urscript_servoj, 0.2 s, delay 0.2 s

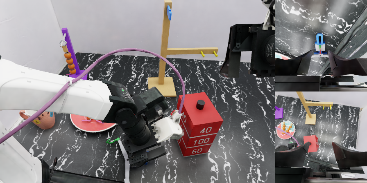R joints 33 62 76 -49 17 13, 272 -174 306, 82 18 -54, 21 -98 -1, 90. L joints -57 88 54 -38 3 11, 155 61 47, 12 -29 -95, -93 -37 0, 62. Camera -106 12 552, 72 13 -68, 16 -99 -2
servoj([0.5821, 1.0767, 1.3214, -0.8490, 0.2937, 0.2255]) # right
rq_move(1) # right
servoj([-0.9950, 1.5373, 0.9446, -0.6683, 0.0474, 0.1961]) # left
rq_move(78) # left

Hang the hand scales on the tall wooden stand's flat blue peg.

servoj([-0.9947, 1.5988, 0.8868, -0.5713, 0.0456, 0.1880]) # left
